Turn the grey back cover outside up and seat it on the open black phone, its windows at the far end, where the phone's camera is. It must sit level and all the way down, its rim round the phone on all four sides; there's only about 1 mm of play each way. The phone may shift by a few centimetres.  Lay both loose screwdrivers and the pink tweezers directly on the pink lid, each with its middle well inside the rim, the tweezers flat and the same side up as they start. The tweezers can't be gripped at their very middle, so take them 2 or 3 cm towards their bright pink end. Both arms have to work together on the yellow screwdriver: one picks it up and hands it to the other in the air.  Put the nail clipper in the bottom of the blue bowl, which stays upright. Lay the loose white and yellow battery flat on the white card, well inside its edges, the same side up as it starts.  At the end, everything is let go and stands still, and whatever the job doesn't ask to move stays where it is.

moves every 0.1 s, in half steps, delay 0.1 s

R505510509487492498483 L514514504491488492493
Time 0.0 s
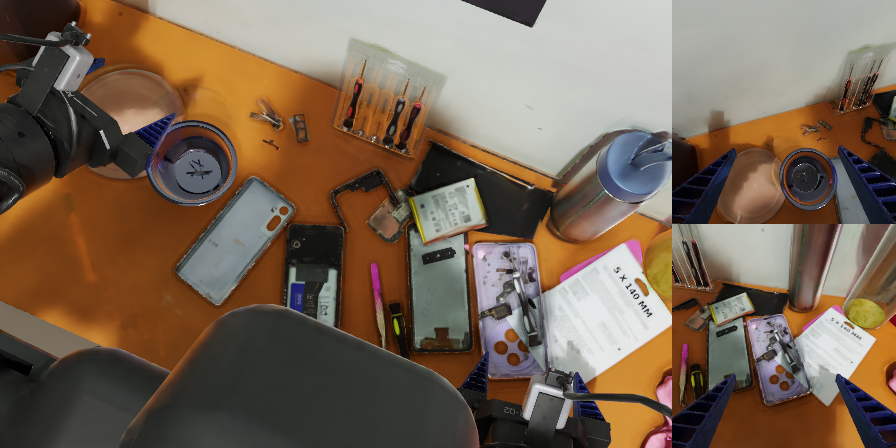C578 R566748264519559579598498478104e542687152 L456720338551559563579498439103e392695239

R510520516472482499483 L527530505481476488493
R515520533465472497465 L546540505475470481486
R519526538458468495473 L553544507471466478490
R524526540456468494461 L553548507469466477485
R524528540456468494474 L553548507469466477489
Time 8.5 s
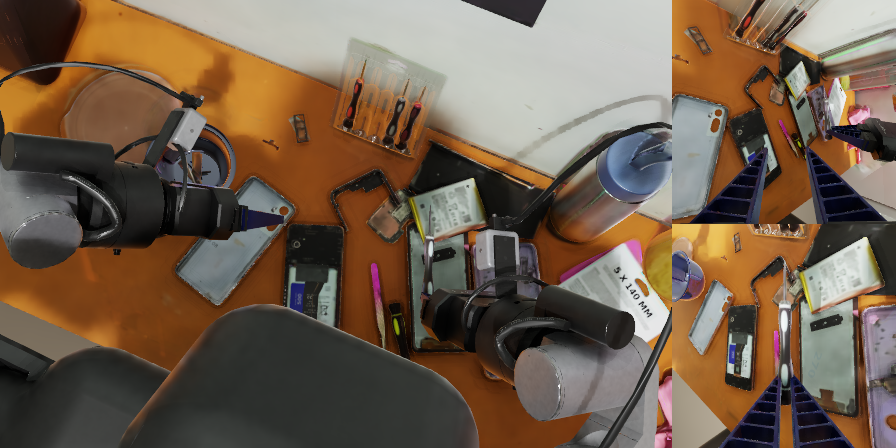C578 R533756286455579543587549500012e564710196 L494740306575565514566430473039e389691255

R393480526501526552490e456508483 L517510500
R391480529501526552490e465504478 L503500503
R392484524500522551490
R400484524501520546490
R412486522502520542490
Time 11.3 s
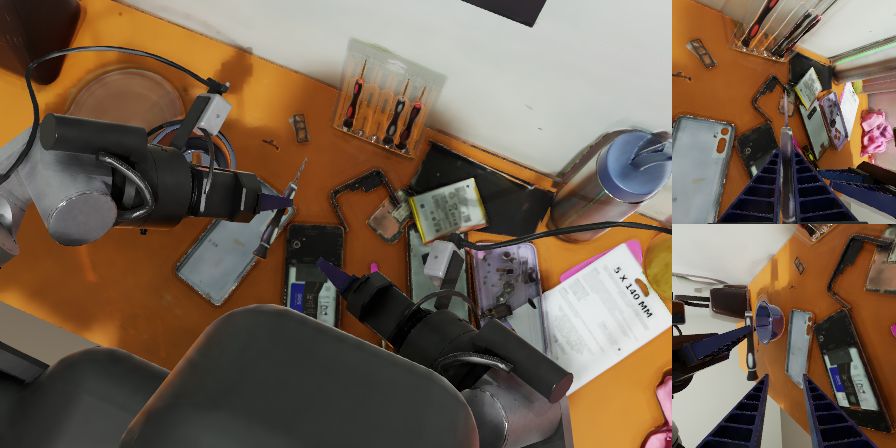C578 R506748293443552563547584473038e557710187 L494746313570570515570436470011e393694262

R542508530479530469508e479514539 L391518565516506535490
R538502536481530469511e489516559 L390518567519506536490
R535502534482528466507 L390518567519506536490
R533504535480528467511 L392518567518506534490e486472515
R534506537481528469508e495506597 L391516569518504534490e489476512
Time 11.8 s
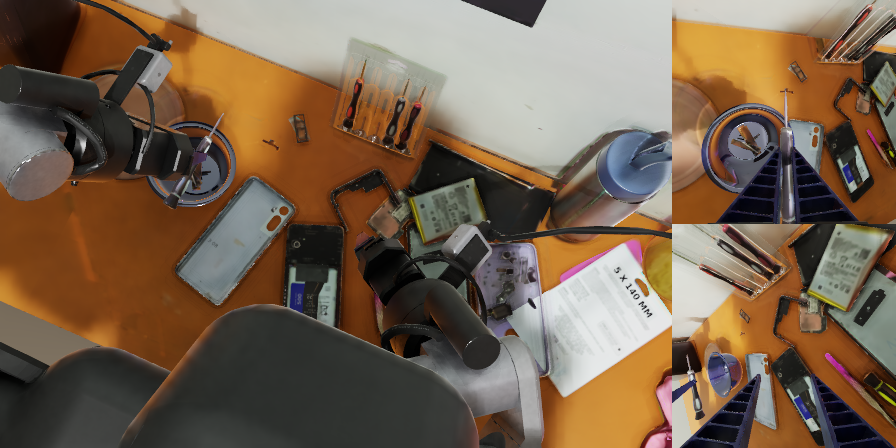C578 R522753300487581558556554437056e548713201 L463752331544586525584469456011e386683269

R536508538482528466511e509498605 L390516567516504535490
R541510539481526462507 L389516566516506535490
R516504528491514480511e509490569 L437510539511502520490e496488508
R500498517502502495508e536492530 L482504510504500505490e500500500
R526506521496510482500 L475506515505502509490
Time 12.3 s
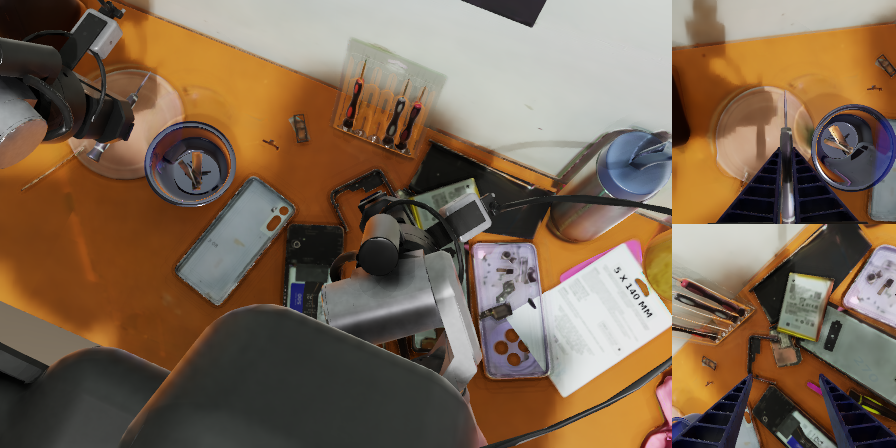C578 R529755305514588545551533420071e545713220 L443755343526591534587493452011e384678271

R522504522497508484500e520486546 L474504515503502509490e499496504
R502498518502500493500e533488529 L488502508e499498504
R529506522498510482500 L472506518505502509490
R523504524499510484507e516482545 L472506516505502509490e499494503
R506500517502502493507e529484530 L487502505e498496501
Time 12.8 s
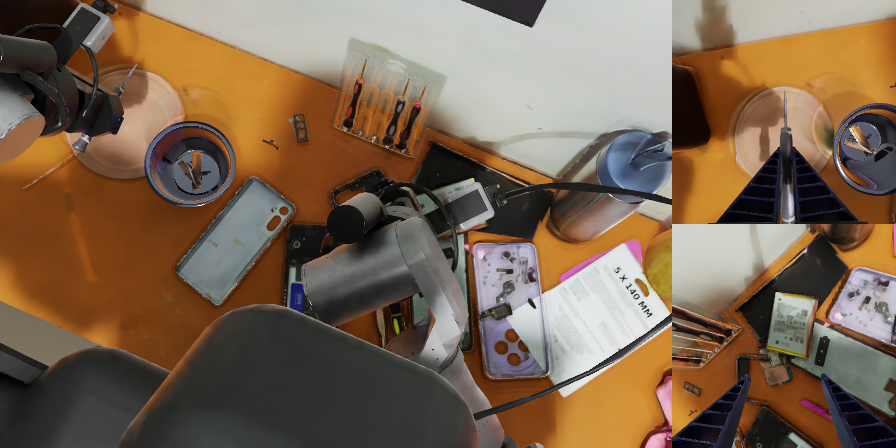C578 R534757307528589537546522414075e548710230 L438756347520591537587501450011e384678272

R529506524496510482500
R529506524497510484500e513478544 Le500500500
R511500520504502492500e527482529 Le500500500
R534506524498510482500
R529506522497510484506e507474544 Le500500500
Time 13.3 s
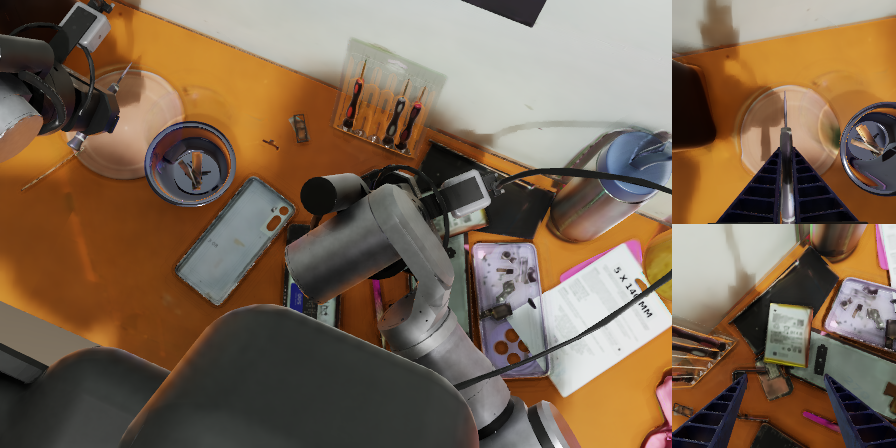C578 R537758309538588530540513409080e550705239 L437756347519591537587501450011e383677272

R515500518502502493506e521480529 Le501500502
R529504522497508484500
R529504522497508486500e502472537 Le501500502
R515500518504502494500e519478525 Le501500502
R518500515507500496500e528484514 Le501500502
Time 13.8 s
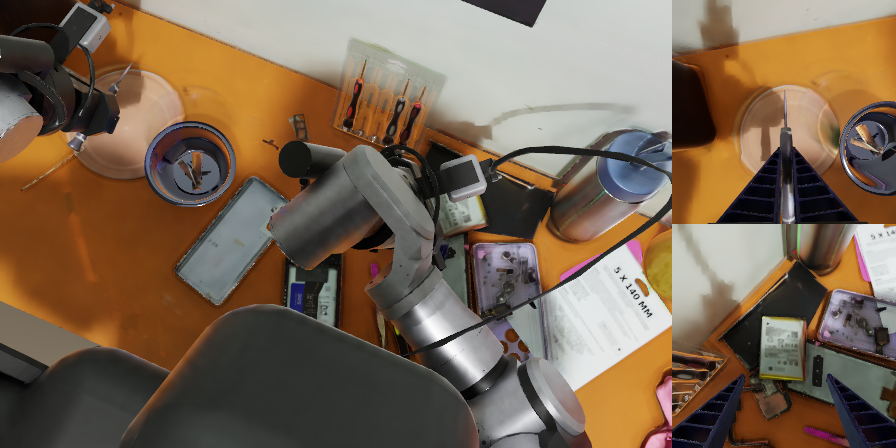C578 R540759311547586521535504406085e548700248 L437756347520591537587501450011e383677272

R527504524499508485500
R529504524497508486500
R518500517502504495500
R515498514506500498500
R513498514506500498500
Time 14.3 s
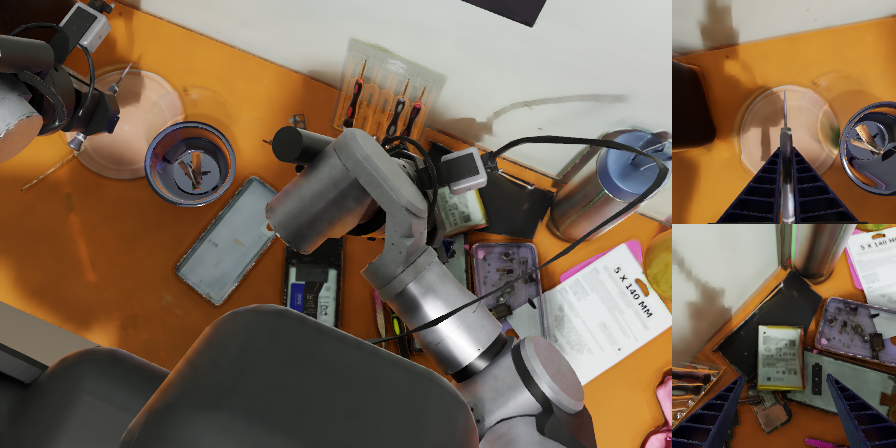C578 R542760312552584516531499405085e548697252 L437756347520591537587501450011e383677272

R515500514506500498500
R515500514506500498500
R510500509
R504500505
R503500503
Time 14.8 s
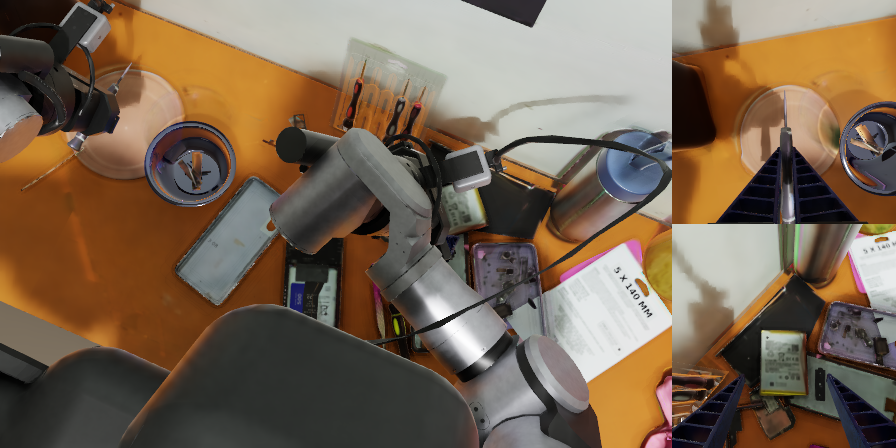C578 R543760313552583518531501405085e549696252 L437756347520591537587501450012e384677272

hold
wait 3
R510522505 L504526505
R518546509499502498500 L508552510
R525556504 L510570511497502499490
R520554504499504498500e499490511 L510574516
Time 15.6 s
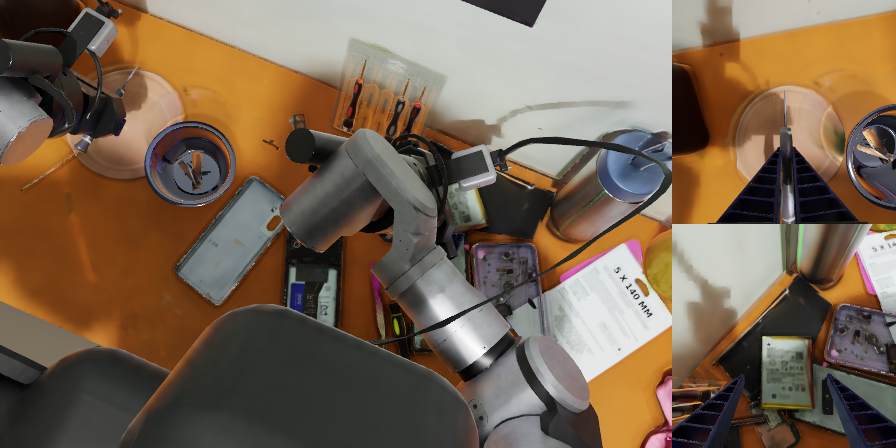C578 R546765316553583519531502405085e549696252 L438763348520591537586501450012e386681273

R513540502e505486513 L504560511
R516522503 L504542505
R507520502 L501530504
R506522500 L503528501
R500512500498498501464e501490510 L502516499500500500514
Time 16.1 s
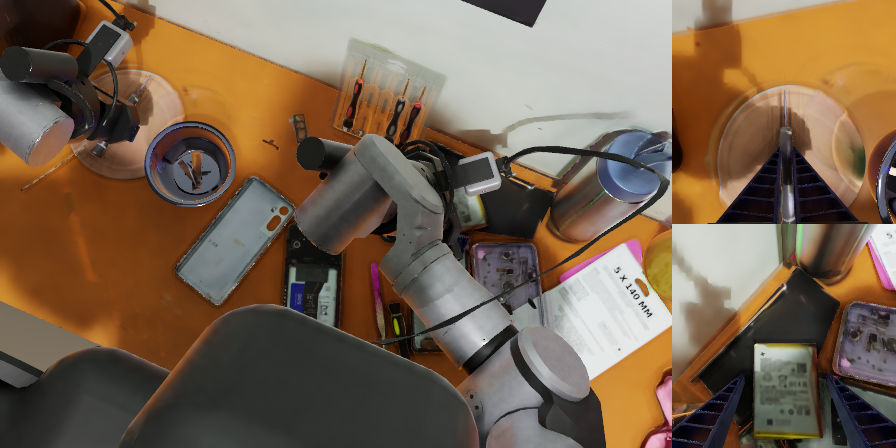C578 R549774316554582518529502404085e549695254 L438775350520591536586501449012e391687274

R497504499498500501464e506486513 L502504499500500500509
R503496503501500497477 L501460502499502498507
R503500501501500497482 L503422501
R492466496500498500482 L501388504495500487500
R483432493500498500482e530480513 L509378495488498472500
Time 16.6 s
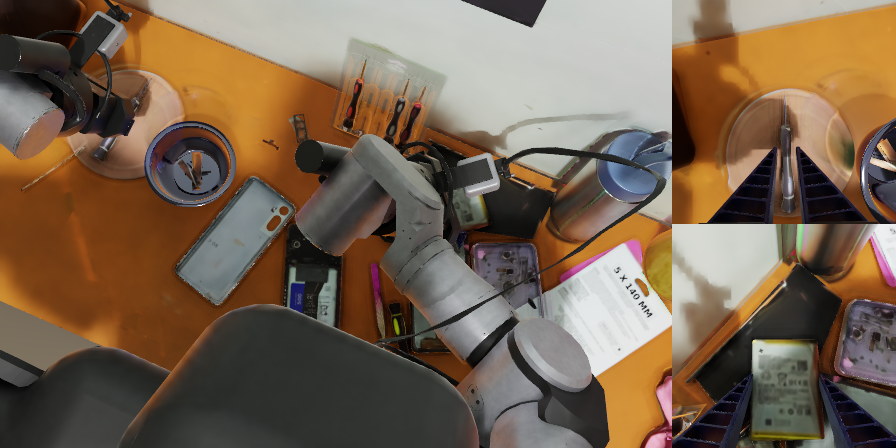C578 R549774316554582517529501404068e551693255 L439765350524591534586497449021e388683274

R509438463500492500490e571488492 L535416473487492481500e482474496
R545458434499484496490 L569466442485490493500e505512496
R572486403495482498490 L602492416483490493500
R575496398494478500490 L608498414484488495500
R595502406493480498490 L612502409482490498500
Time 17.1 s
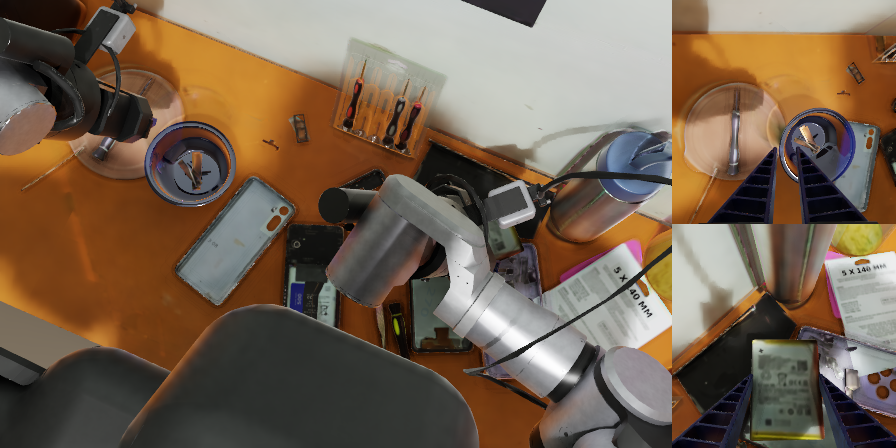C578 R559763301553582521539499408068e571692247 L454752337532592525589480460021e387681275

R604504420493482498490 L613502410482490498500
R614506431493484498490 L615504416485488499500
R617508434495486498490 L616510418485486501500
R601506442495490498490 L616516420488486502500
R581506451495490498490 L618520424491484503500
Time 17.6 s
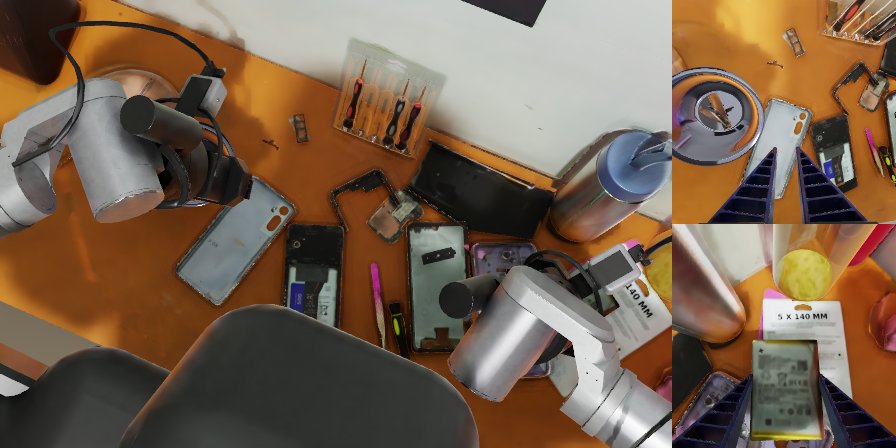C578 R591764282552582525552492415068e597683225 L484755314528595515595476478021e406696279

R540504476498494501490 L618522424491482505500
R513502489 L616526426491482505500
R495502498 L614528427490482508500
R499502496 L612528426491480510500
L600524434492484507500e608504505
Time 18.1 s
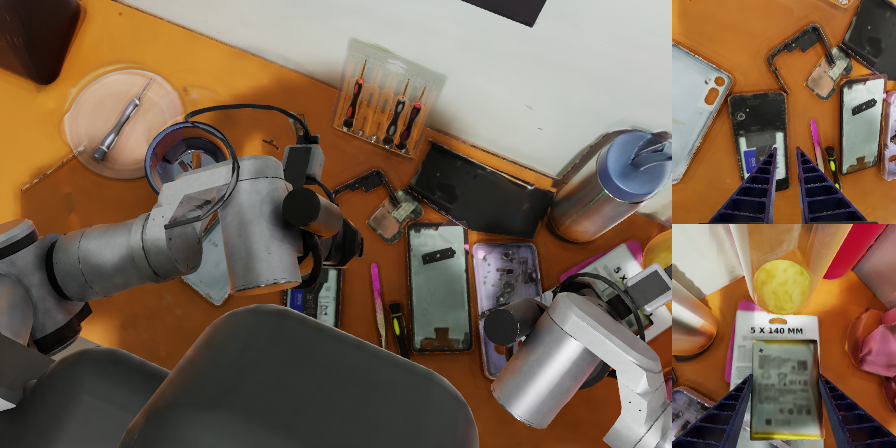C578 R596764279551582526555492417068e601679219 L511761297521597512598479497021e432707279

L584522444494486506500e587492512
L545512476499494504500
L516502492
hold
hold
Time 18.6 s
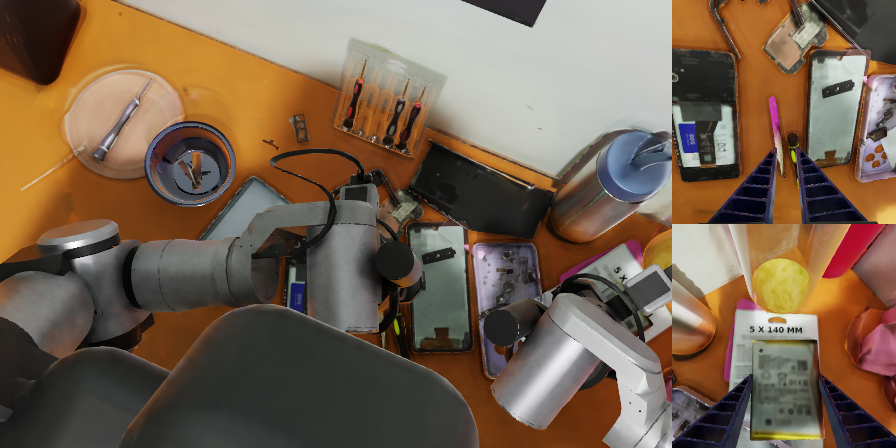C578 R596764279551582526555492417068e601679218 L525764288517598510598482505021e448708279

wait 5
R509520508506500504490 L496526499499494515500
R520542514513500508490 L494552500498490530500
R523544507510502505490 L494554500497490528500
R515536501 L492546503498492520500e538478523
R505530502 L495536504499496511500e515478533
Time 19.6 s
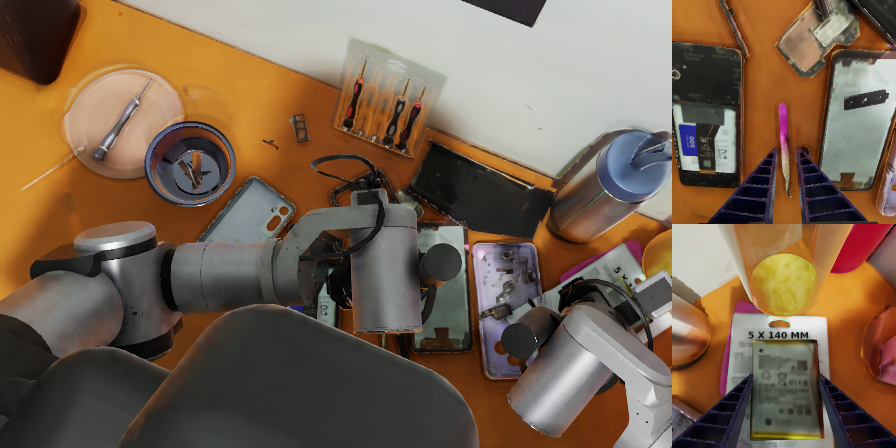C578 R599771281548582531555499416068e602679215 L524773288501600509599498511021e457706279

R501528502 L497528510
R498518501501500502516 L499518504
R498506501501500502516 L498510501
R500500500500500500513 L501504497499500498479e497482528
L501502497499500498479e498478537
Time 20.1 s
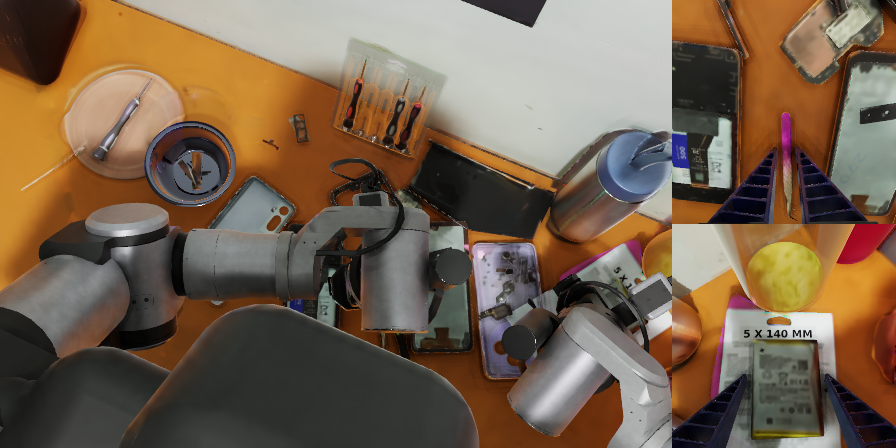C578 R599775281547582531555500416083e601681216 L524778288498600508599501512009e458703284

R498468501492498494500 L496466506503502501491
R497436499484498491500 L498430501503500501492
R458436512486482496500e501492523 L476422523502508493492
R424454511484466503500e496502518 L445434549502518487492e411464568
R389478504484458510500 L414454570503522484492e370454570
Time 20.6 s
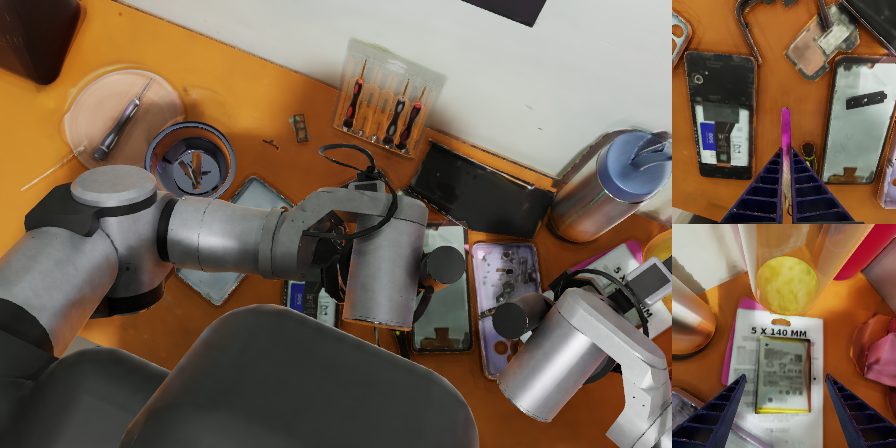C578 R594766280548584526561489422083e601679219 L519766291500600509600499507008e453698291

R384484506486454513500 L410462575506528481492
R382490494484450516495 L403466574504528482492
R392490488486450513495 L404466571502528482492
R397494476486450513482 L403470574503526484492
R403494470487452513485 L399474575502522487492
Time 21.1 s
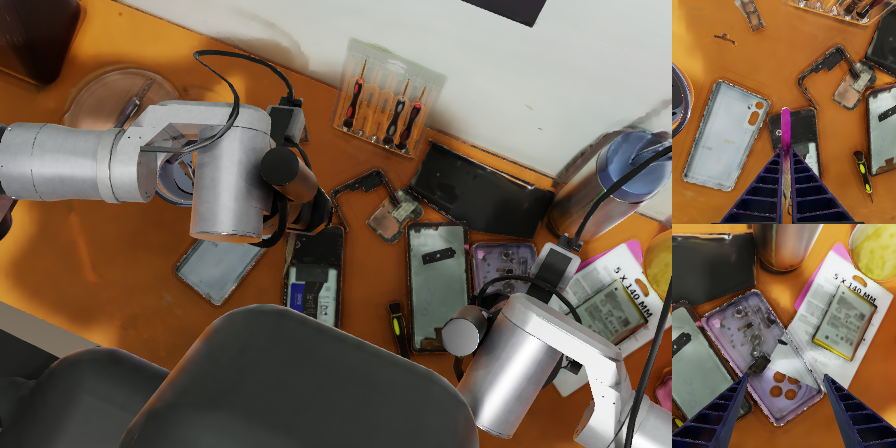C578 R567763277526592528589488456076e599680224 L495756310518598510597484481008e418684301

R407496464487452513477 L394482574502520495492
R406498460487450513484 L393492577503518503492
R408496460487450513477e488514508 L391502576502518512492e459464485
R407496458486450515485e485518512 L389508576504516518492e475478489
R419498462487458513482 L387512572503514520492
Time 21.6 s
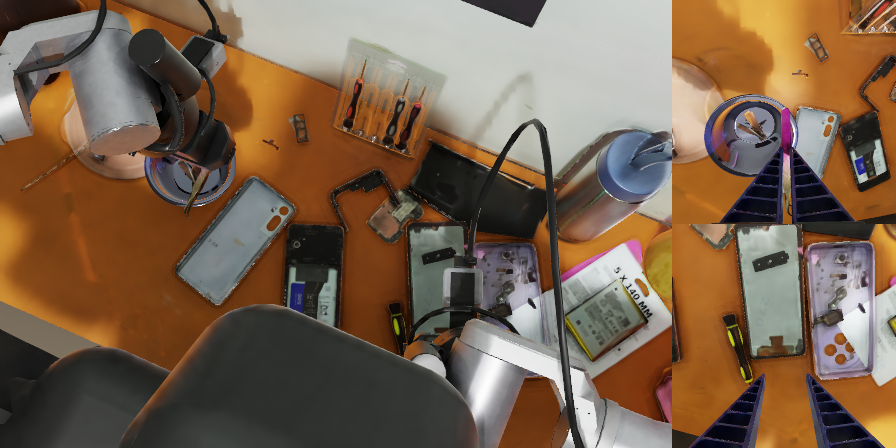C578 R541762266501598522600498505036e597681227 L466754331517598508590488458008e398669298

R432498468491464510489 L386512573503514520492
R461496486496480506494 L401508564504512518492
R487498498499494503500 L416508552503510516492
R499498503 L455504528501504508492
R499498504 L482502510
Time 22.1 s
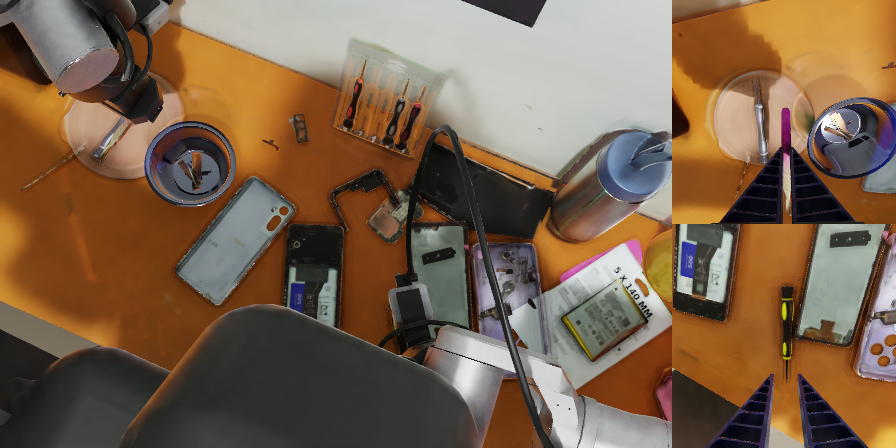C578 R533762261493598516598503521026e595683230 L445757344504599509586501448008e396665298

R499498504
R499500504
hold
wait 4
R501522502499502496500 L504524505
R499546503496502495500 L506548511
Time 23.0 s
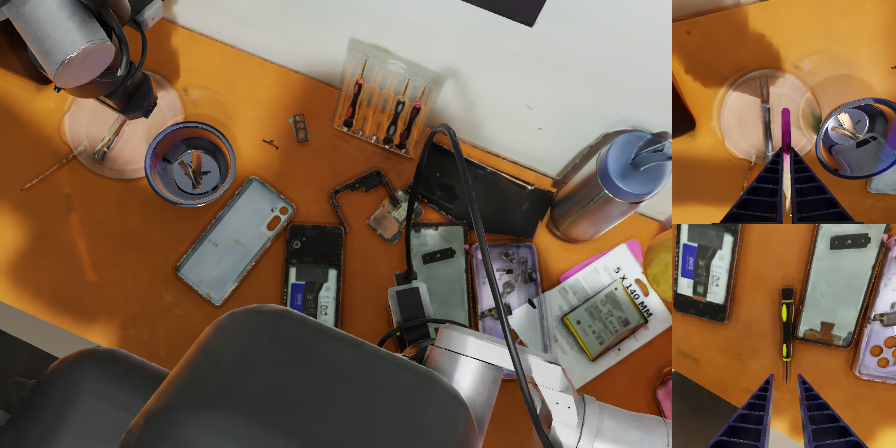C578 R533762262494598517598503521026e595683230 L444758345504600509586502449008e397666298

R499554498494504494500 L510568509
R501552497494504494500 L509574514
R501540496 L507558508
R502530495 L502538506
R501524496 L501528504
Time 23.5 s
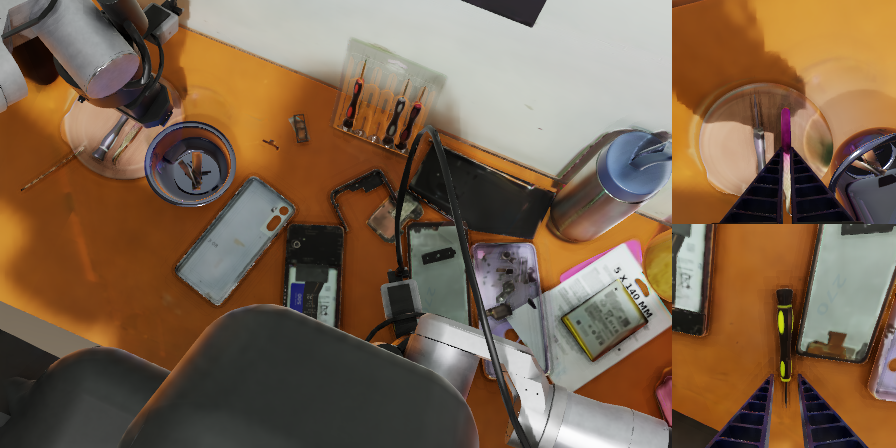C578 R533774263498599514598499519026e590688232 L445773348504600509586501449008e403675299

R499522496 L503528501
R499514496498500501474 L502516499499502498514
R501506496498500501474 L500506500500502500509
R500502494498500501487 L500466500499500498506
R501502496498500501489 L499430498
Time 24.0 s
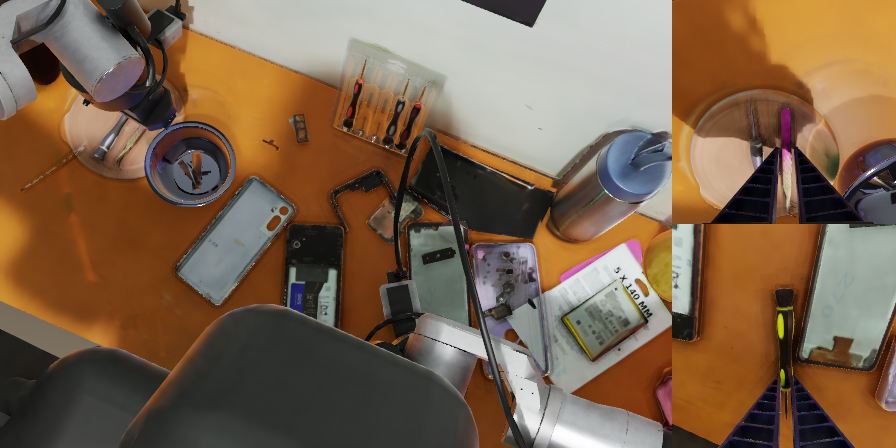C578 R532776264498599514598500519012e590689231 L445775347504600508586500448017e402674298

R502468493498500501489 L503394503497500486500
R501436491500502500489e512488498 L510376499491500474500
R486428513504506511490e518484490 L530400475493494467500e447460469
R470440523503512527490 L557434444495488461500e446480455
R463458540504518537490 L579458416496486459509
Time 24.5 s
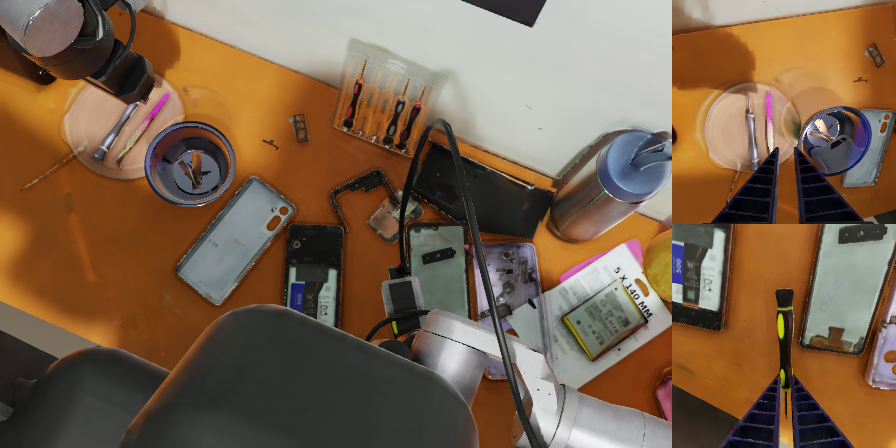C578 R530765264492599514599506516012e592687230 L450751344524597504585481452017e393664295

R453472548505522545490 L584462412498484458509
R452478550505524547490 L591468401496486457511
R454478550505524547490 L587468402496486459506
R454480550504524547490 L589466402496484459508
R456482549504524547490 L589466402496484459506e475528434
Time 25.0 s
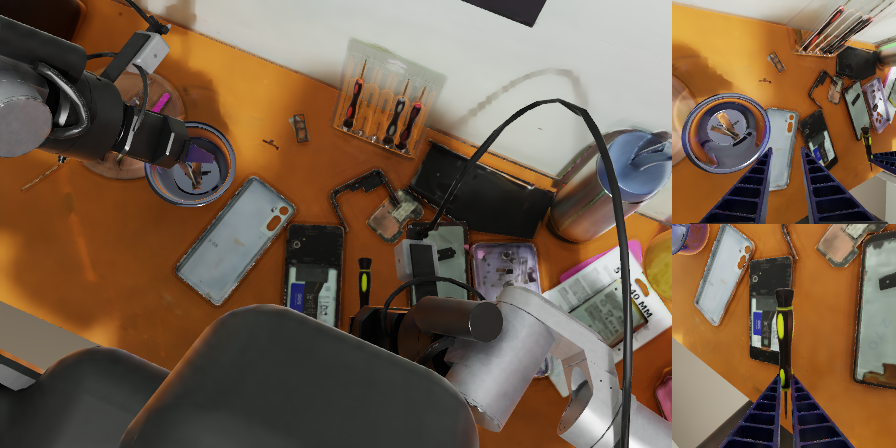C578 R514757277452584525587550498012e595687221 L475740320561579510576445466032e382663280

R456480551503524546490e484530461 L592480416496488463507e489562438
R456480549503524546490e477536464 L594490430497488467505
R450478551504526549490 L583518463497494480500
R452482550502526548490 L574540487497498492500
R458486544502522542490 L541528507
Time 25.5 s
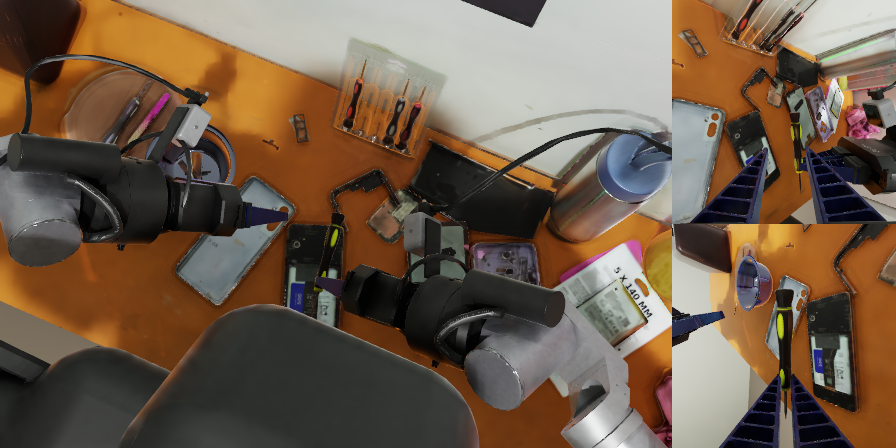C578 R502751289429559539559579487012e592693214 L495740307576564514565429473039e382676270

R464488538502518535490 L515506499
R483496518500510519490
R498500505500504506490
hold
hold
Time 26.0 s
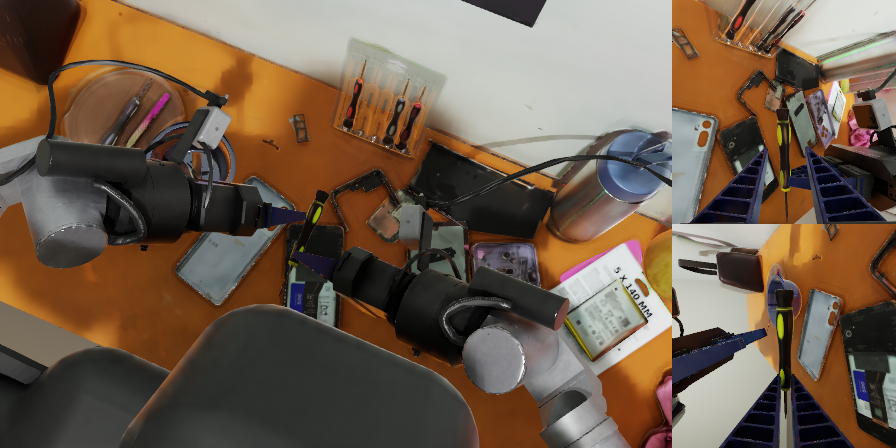C578 R496749295423544547541590483012e586699212 L498742307576564514565429473039e386682270

hold
hold
L513514500
L525528500
L531532498
L532532500
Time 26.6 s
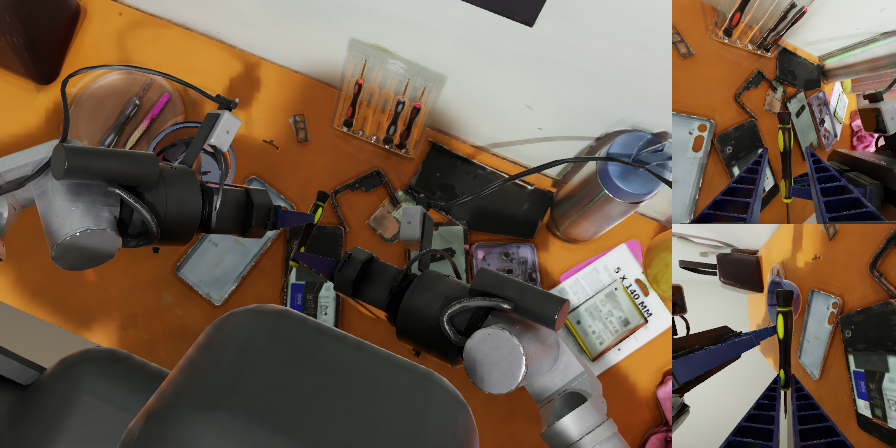C578 R496749295423543547540590483012e586699211 L502746308576564514565429473039e389686270

L519518500498502501460
L506506500498502501460
L501500502500500500475
L500500500502500499488
R500500500500500500524 L500500500502500499489
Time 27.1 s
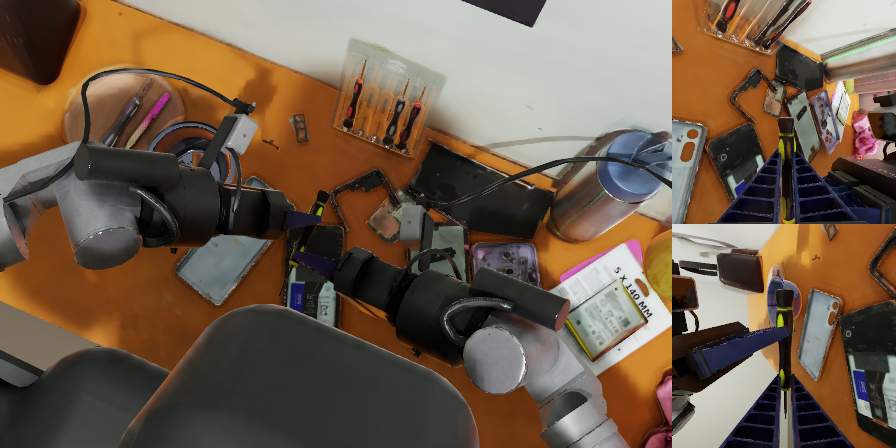C578 R496749295423543547540590483012e586699211 L505749308576564513565429473011e392689271

R500500500500500500524 L499500498500500500489
R520490489500500500518 L472484512501500502490
R541478477 L447468525502502506490
R557478489507502514522 L417480554512504517490
R557480506512502530522 L401502568517506526490
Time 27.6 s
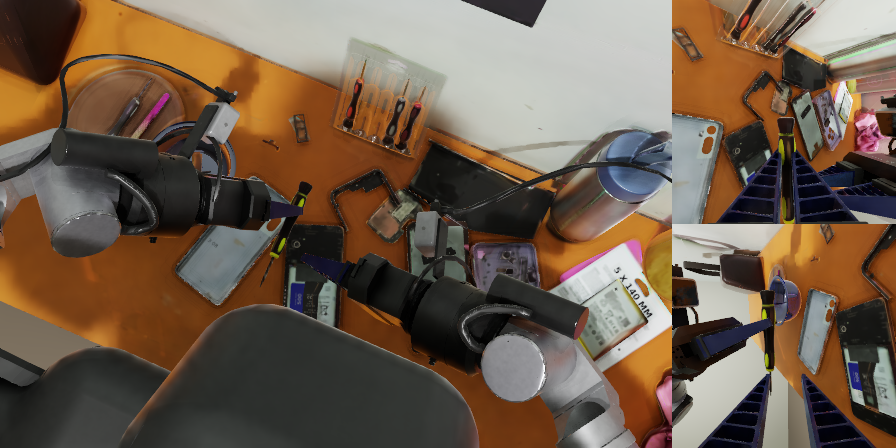C578 R501745293422541547538591485039e587698208 L497746311573567513567432472011e388683273

R565492524514506540540 L387516577517504532490
R567492534517508545530 L384518580516504535490e484452514
R557498531513508538535 L384516582519506536490e489460512
R549502525509508531521 L384516582518506534490
R527500516506504517511 L384516580518506534490
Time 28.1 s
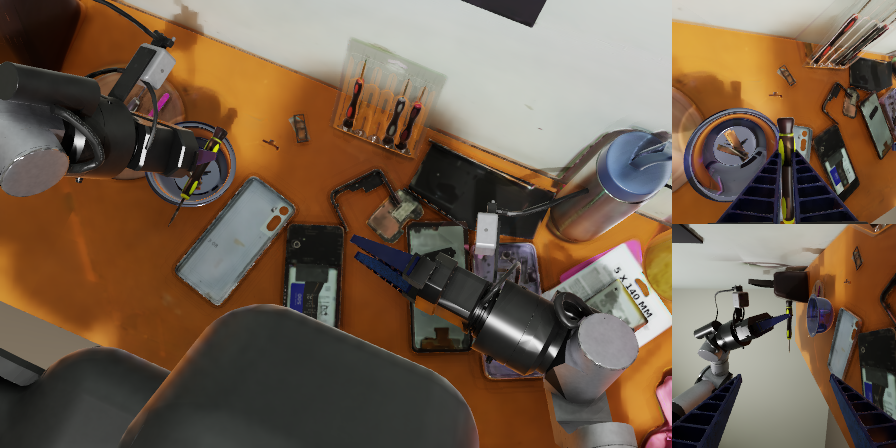C578 R514741298415505553505600498096e577705206 L469750330553582521581459458011e382669278

R511504507 L384514582518504534490
L384514582518504534490
L384516580518506534490
L400516566515504531490e504504505
L418512556513502525490e506510504
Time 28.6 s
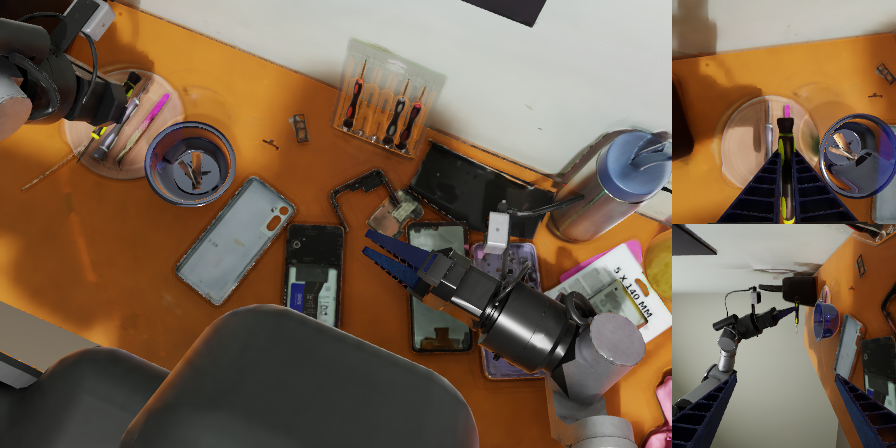C578 R516742299416500554500600499102e574706209 L440755349527590533586492450011e382662281

L462504530506502511490
L487500511
hold
hold
hold
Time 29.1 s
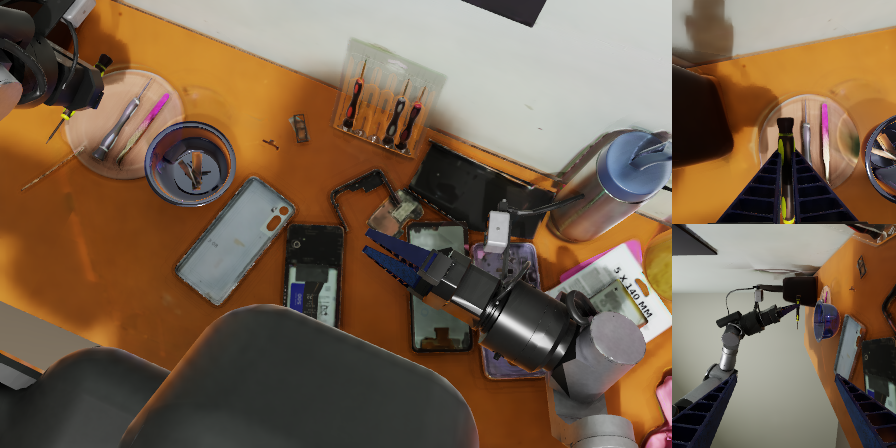C578 R516741299416500554500600500102e574706210 L432756355521591536586500449011e383665282

hold
L504524507
L508548512
L511568513
L510574518
L508558512
L504538507
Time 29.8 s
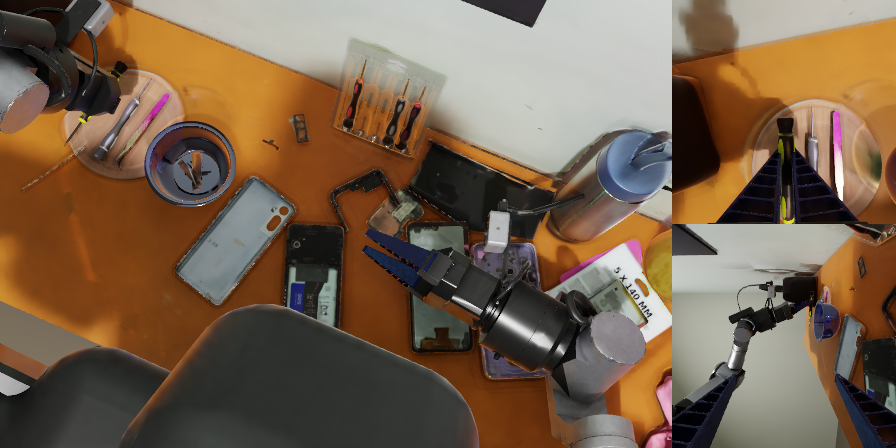C578 R516741299416500554500600500102e574706210 L434770357521591536586501448011e388674284

L502528506
L503528501
L502516499503500501514
L503504501503500501509
L504466499499500498507
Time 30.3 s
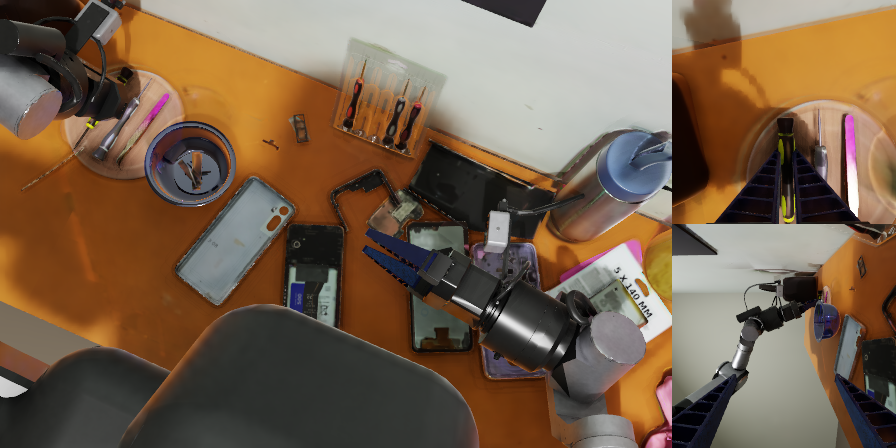C578 R516741299416500554500600500102e574706210 L434776359520591537586502449020e390676284

L503434497
L501396504495500487500
L506382498491500474500
L514414474493502486509e471450484
L536458439491504499509e482474485
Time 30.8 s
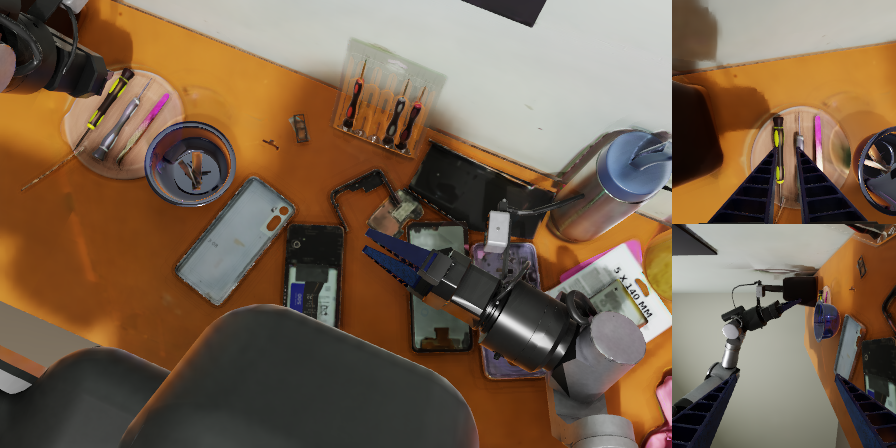C578 R516741299416500554500600500102e574706210 L435753357530590532585490449024e384666283

L560492403488508508520
L566504397490510514515
L574516384488510515522
L576512387490510514515
L577510387490510514522
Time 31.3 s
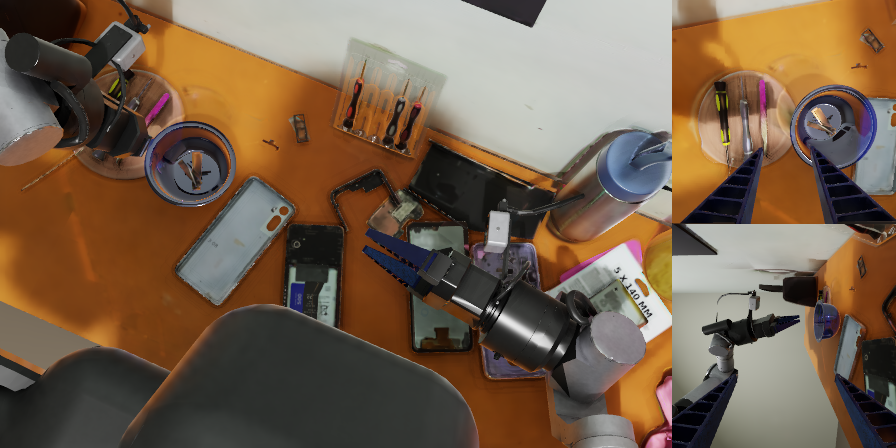C578 R516741299416500554500600500102e574706210 L449755333521595522584494446052e384666283

L576512387490510514515
L576512387490510514522
L576510387490510514515
L567508405492510509517e567574511
L554506422494508508510e560558509
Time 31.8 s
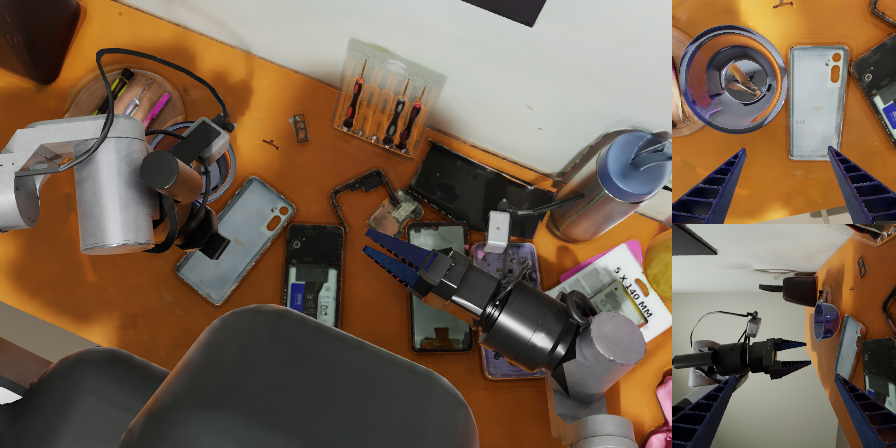C578 R516741299416500554500600500102e574706210 L467758303508599512580501440087e396682287

L528504459496504506506
L513500487
hold
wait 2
L501526502
L501552504500498500500
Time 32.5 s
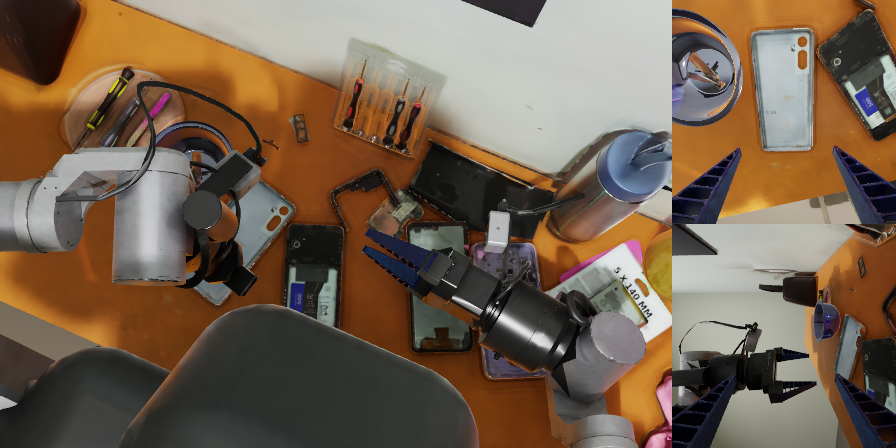C578 R516741299416500554500600500102e574706210 L471760298506599510579502438093e403688288

L502568499
L502572499
L500554500
L499534498
L502524499
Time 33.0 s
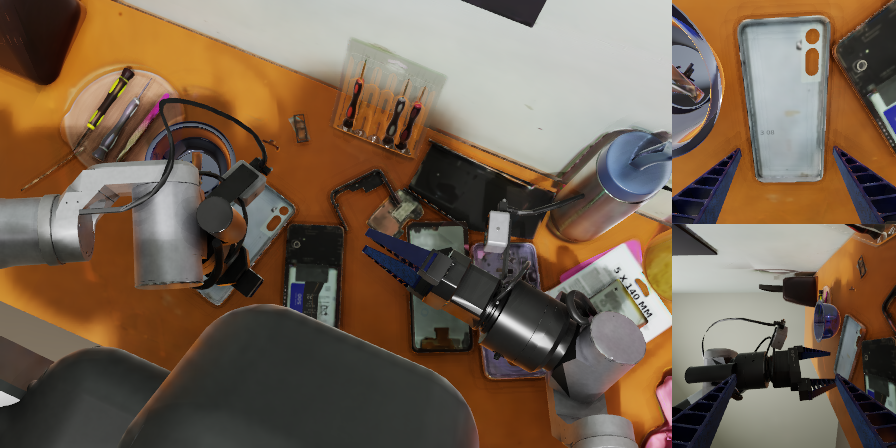C578 R516741299416500554500600500102e574706210 L471774299506599510579502439093e404692285

L501526497
L501516496499498498468
L501506496499498498468
L501500497499500498481
L502500499500500500482
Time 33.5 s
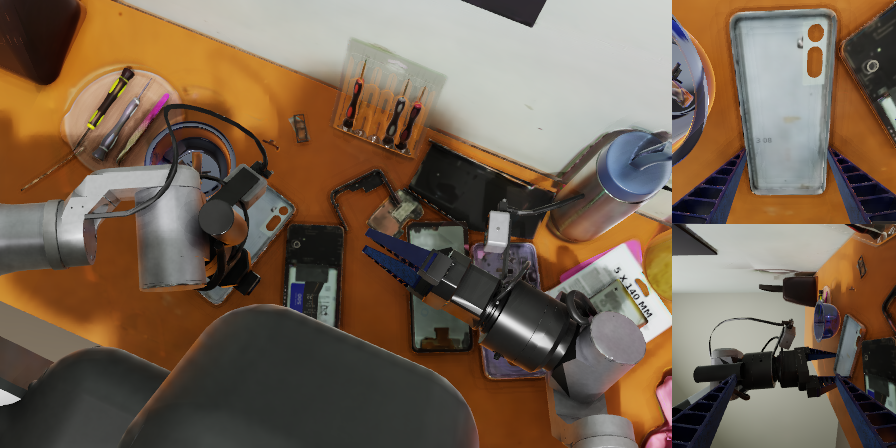C578 R516741299416500554500600500102e574706210 L471778299506599510580501439080e404693284

L501462497499500496482
L501424496498500494482
L507410502490498476490
L517416500478500461490
L522440507472498461490
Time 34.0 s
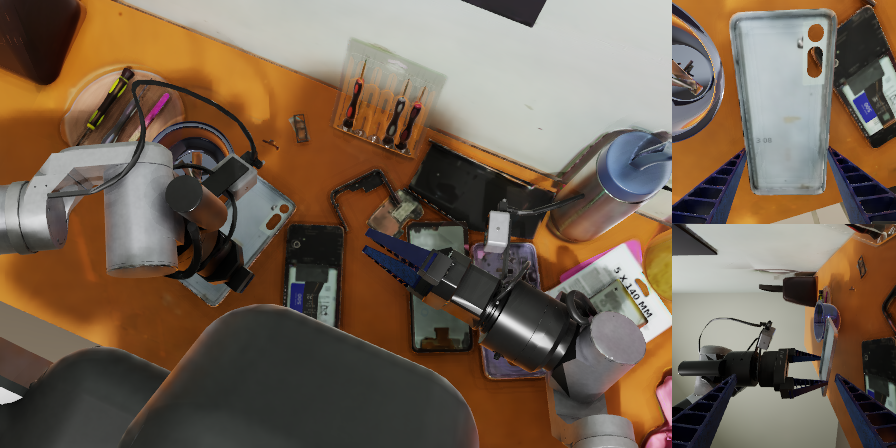C578 R516741299416500554500600500102e574706210 L473762297521598499578482440080e398686285

L532462508468498462490
L536476511464494462490e492502488
L538478512461492461490e506520485
L541478509464490455490
L540478512468488456490
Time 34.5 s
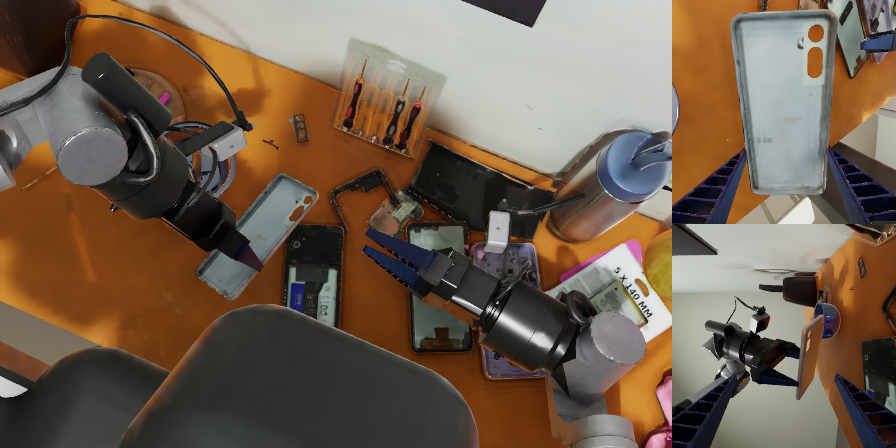C578 R516741299416500554500600500102e574706210 L483753296552580472565441453080e393683283

L537480509472486457490
L536480507475486458490
L535482505475484458490
L538480506474482454490
L535480505473480452490
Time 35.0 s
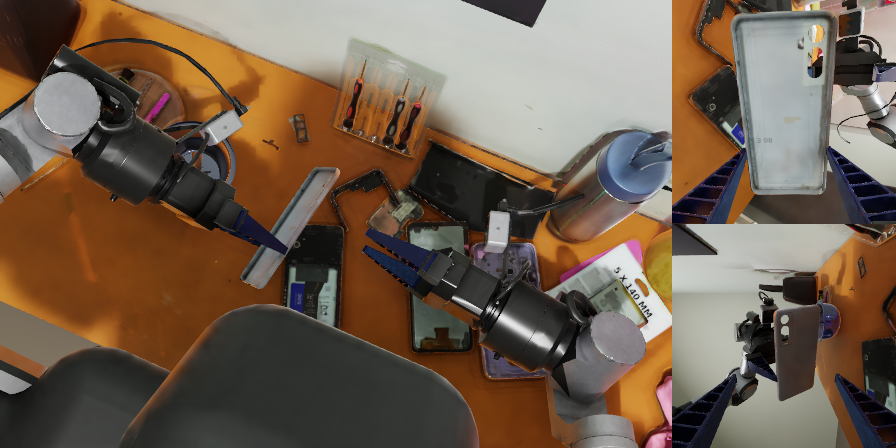C578 R516741299416500554500600500102e574706210 L494746297582543463537410477080e399694276

L536480507474480454490
L534482505477482457490
L532484506481484462490
L516492505488490479490
L504498505496496495490
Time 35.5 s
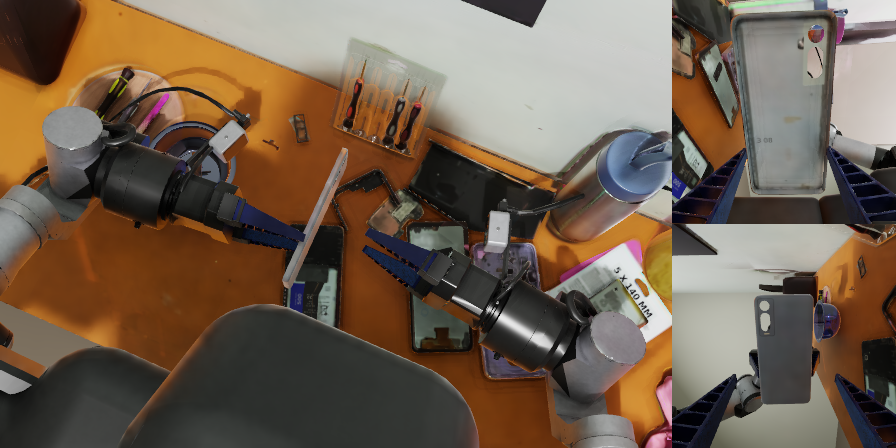C578 R516741299416500554500600500102e574706210 L502740298596503472502400499080e411705270

L499498504
L501498504
hold
hold
R476500510
R450498521
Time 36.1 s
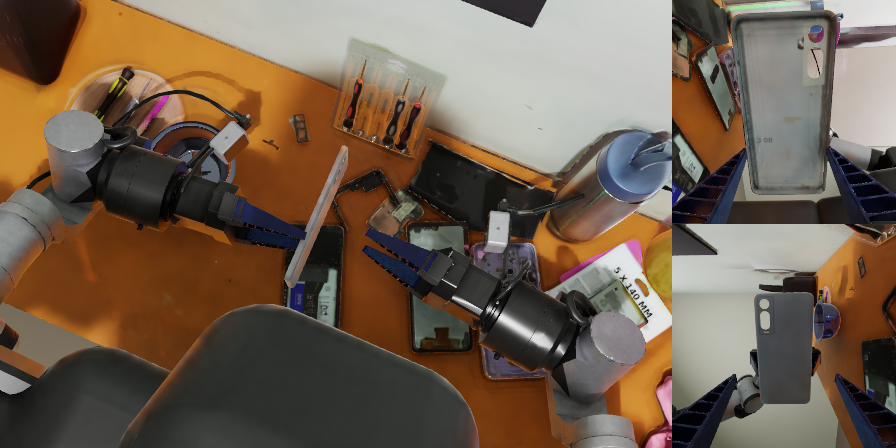C578 R516742300416501554500600499102e573707210 L502740298596501473501400500080e412705270

R439494521500498500500
R447496518
R456498515
R462498513
R479500507498498501460
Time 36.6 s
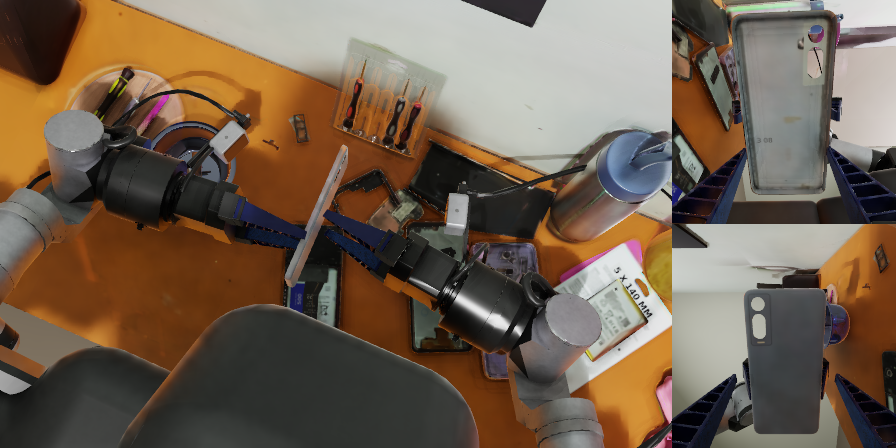C578 R504741305416501554500600499102e569708213 L502740298596501473501400500080e412705270

R492500501498498501460
R499502498499500498473
R499500498500500500482
R499502498500500500482 L499502498500502500524
R499502496500498500482 L499502498500502500524
